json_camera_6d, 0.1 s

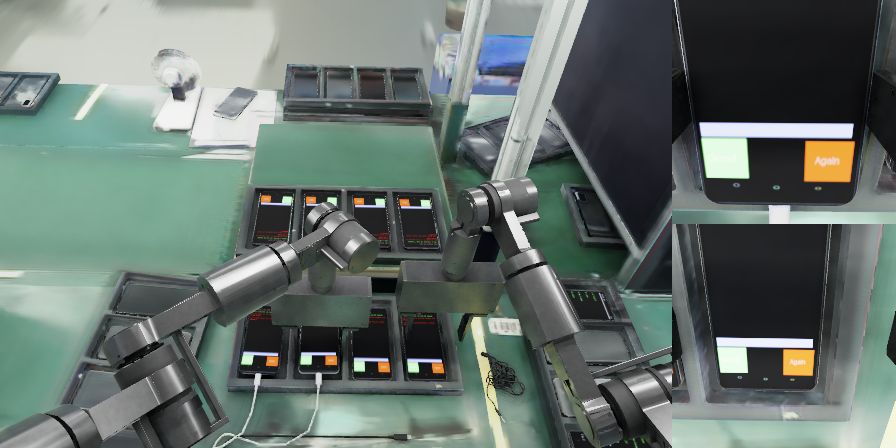R 181 198 1003, -4 70 71, 100 3 3, 90. L -31 227 1013, -4 73 68, 100 3 2, 74. Camera 914, 3 -71 -71
{"right": {"position": [0.181, 0.198, 1.003], "rotation": [-0.007, -0.712, 0.703, 0.999, 0.025, 0.035], "gripper": 0.090}, "left": {"position": [-0.031, 0.227, 1.013], "rotation": [0.005, -0.678, 0.735, 0.999, 0.033, 0.023], "gripper": 0.074}}

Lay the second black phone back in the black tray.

{"right": {"position": [0.181, 0.198, 1.003], "rotation": [-0.005, -0.711, 0.703, 0.999, 0.027, 0.034], "gripper": 0.090}, "left": {"position": [-0.031, 0.227, 1.013], "rotation": [0.005, -0.678, 0.735, 0.999, 0.033, 0.023], "gripper": 0.094}}
